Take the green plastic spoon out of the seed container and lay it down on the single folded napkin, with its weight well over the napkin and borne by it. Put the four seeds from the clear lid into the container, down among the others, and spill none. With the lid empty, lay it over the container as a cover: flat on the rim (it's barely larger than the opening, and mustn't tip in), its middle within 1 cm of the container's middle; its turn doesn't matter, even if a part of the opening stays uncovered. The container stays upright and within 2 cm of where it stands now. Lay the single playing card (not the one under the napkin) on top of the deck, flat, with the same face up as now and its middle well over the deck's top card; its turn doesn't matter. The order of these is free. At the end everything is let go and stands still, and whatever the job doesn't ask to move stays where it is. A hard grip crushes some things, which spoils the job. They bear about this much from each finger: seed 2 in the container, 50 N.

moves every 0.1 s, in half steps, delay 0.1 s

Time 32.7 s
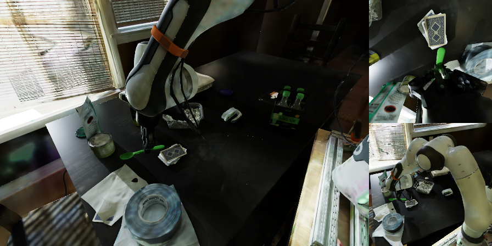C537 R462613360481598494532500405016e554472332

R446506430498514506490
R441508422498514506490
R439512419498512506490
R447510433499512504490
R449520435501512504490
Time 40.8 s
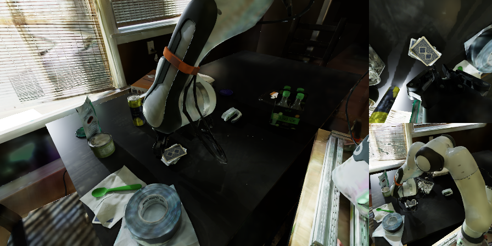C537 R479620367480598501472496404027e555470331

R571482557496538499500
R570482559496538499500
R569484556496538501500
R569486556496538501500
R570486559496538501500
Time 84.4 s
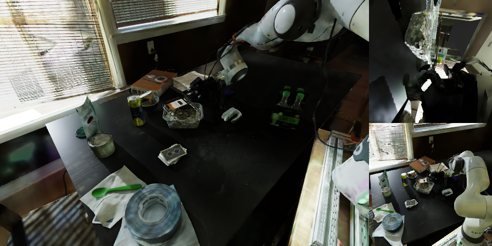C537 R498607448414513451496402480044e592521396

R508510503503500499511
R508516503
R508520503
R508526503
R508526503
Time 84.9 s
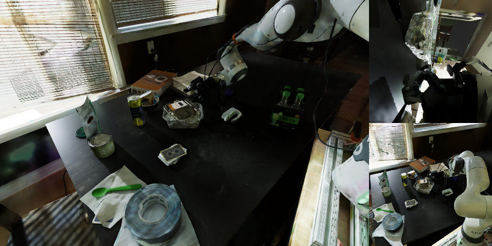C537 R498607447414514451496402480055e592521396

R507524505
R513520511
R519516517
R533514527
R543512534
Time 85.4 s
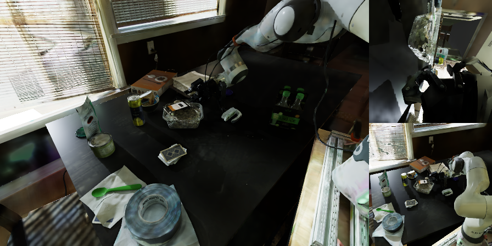C537 R499609447414514451495402481055e592521396

R546494538509498493500
R544478537511494481500
R539458533515492469500
R532438530517490459500
R527428526519490452500
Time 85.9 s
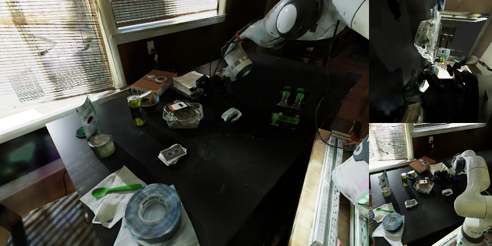C537 R508604453418527449484405474055e593515395

R524426521521492448500
R522430516521494446500
R523434512521494448500
R526436511521496448500
R527438514520496450500
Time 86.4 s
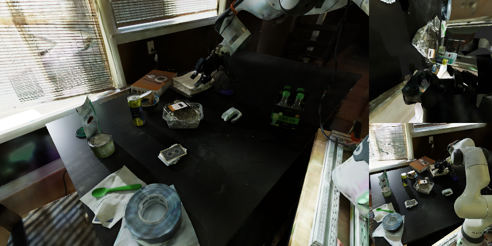C537 R510590456433553448461415463055e588500391

R521460512515498463500
R514480509512502479500
R511502506506504489500
R511514506505504493500
R510516508504504495500
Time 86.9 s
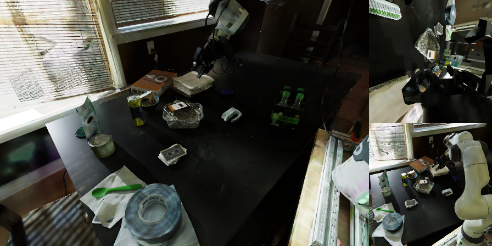C537 R512584456443564449451423458055e585492386

R506512508506504496500
R502506507505502498500
hold
hold
R500496500
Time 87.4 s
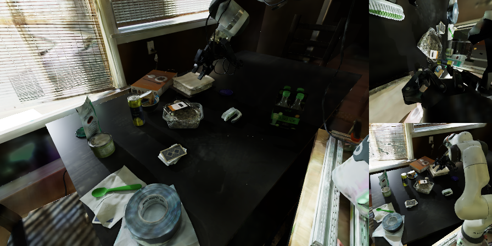C537 R513586458443566451449425458055e585492386

hold
hold
hold
hold
hold
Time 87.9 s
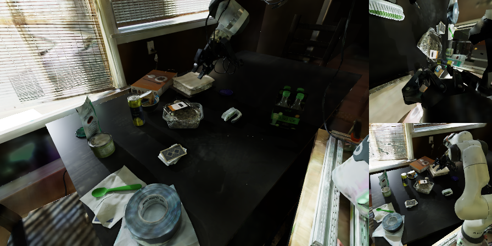C537 R513585458443567451449425457055e585492386

hold
hold
hold
hold
hold
hold
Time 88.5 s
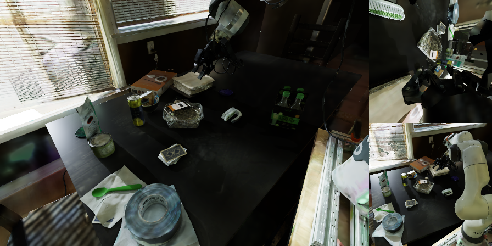C537 R513585458443567451449425457055e585492386

hold
hold
hold
hold
hold
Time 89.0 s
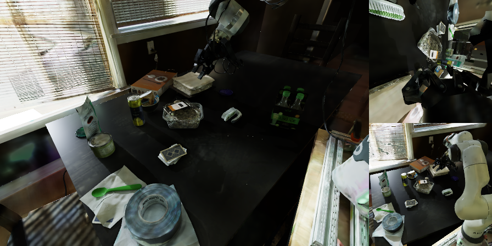C537 R513585458443567451449425457055e585492386

hold
hold
hold
hold
hold
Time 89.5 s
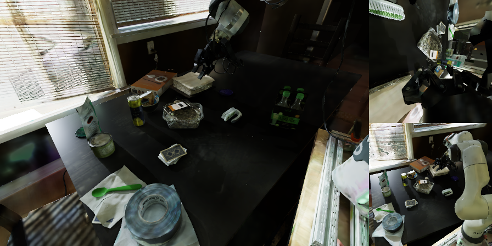C537 R513585458443567451449425457055e585492386

done
